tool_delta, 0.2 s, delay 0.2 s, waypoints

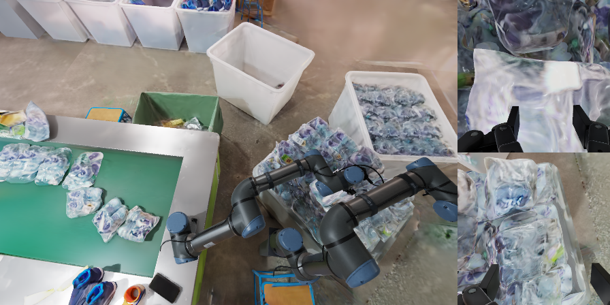R 915 938 249, 23 97 12, 46 0 -89, 88. L 628 1123 400, 30 94 18, 50 0 -86, 55. Camera 1428, 0 88 48, 100 0 0

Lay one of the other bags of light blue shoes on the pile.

R500500500500500500500 L501499498500501500501
